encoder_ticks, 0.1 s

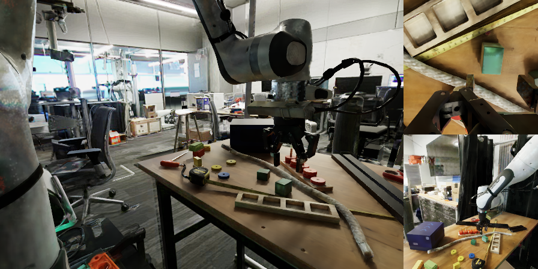R joints -5 13 1 -126 -2 140 -4, 555 -46 71, 0 -2 -100, -2 100 -2, 53. Camera 46 -297 280, 64 74 -22, 75 -66 -3
1986,2199,2059,616,2023,3638,2002,53

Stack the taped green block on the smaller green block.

1978,2182,2059,580,2047,3655,2005,53
